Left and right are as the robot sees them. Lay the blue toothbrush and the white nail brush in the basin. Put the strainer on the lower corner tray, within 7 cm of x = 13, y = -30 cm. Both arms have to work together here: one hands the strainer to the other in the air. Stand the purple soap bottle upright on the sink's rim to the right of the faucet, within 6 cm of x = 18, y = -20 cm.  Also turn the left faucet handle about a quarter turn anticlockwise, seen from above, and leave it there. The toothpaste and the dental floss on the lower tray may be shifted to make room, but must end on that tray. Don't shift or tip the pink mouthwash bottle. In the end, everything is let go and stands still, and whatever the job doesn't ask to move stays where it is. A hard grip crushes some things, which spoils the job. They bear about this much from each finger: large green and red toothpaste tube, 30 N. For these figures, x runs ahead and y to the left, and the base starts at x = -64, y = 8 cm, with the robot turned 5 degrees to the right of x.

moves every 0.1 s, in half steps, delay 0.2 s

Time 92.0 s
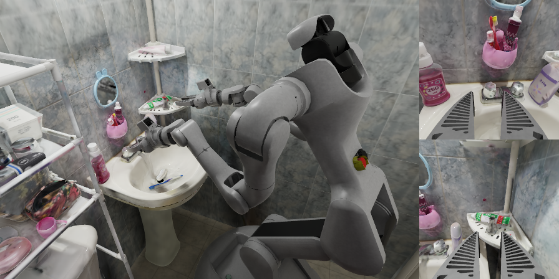C534 R464646554418531549550496587045e601644470 L417670487431553550553491584061e521645380 E500542

L495494497
L496494498
L496494498
L497496500
hold
hold
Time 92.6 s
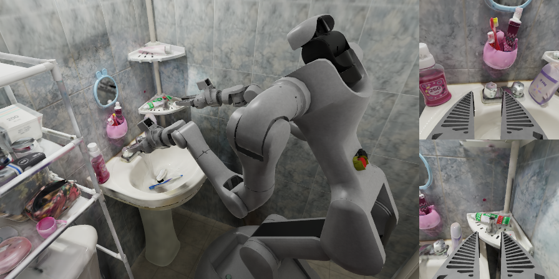C534 R464646554418531549550496587045e601644470 L417669486430552550553491584061e520645377 E500542

hold
hold
hold
hold
hold
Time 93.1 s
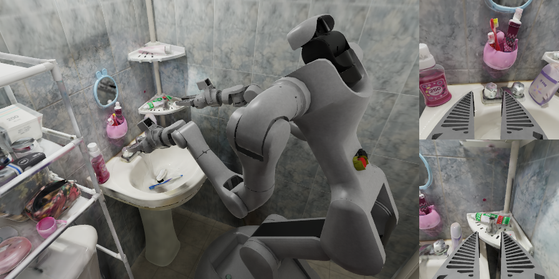C534 R464646554418531549550496587045e601644470 L417669486430552550553491584061e520645377 E500542

hold
hold
hold
hold
hold
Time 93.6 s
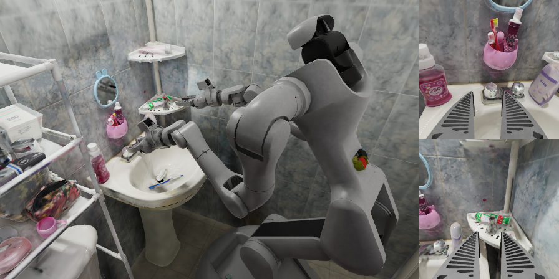C534 R464646554418531549550496587045e601644470 L417669486430552550553491584061e520645377 E500542

hold
hold
hold
hold
hold
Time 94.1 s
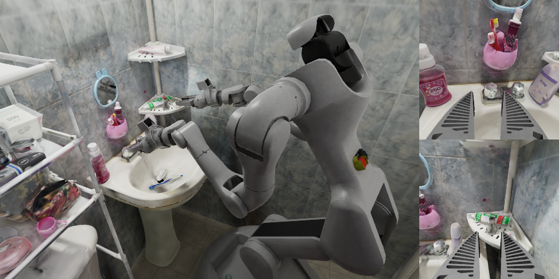C534 R464646554418531549550496587045e601644470 L417669486430552550553491584061e520645377 E500542

done
